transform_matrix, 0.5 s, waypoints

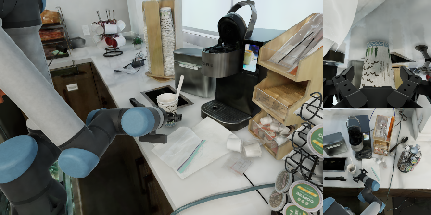R 479 74 75, 57 67 -47, -76 65 0, 85. Camera 208 -551 488, 34 81 -48, 90 -42 -8
matrix: -0.301 -0.763 0.572 0.479 -0.361 0.647 0.672 0.074 -0.883 -0.005 -0.470 0.075; gripper: 0.085

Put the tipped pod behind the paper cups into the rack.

matrix: -0.723 -0.529 0.444 0.558 -0.231 0.791 0.566 -0.007 -0.650 0.307 -0.695 0.074
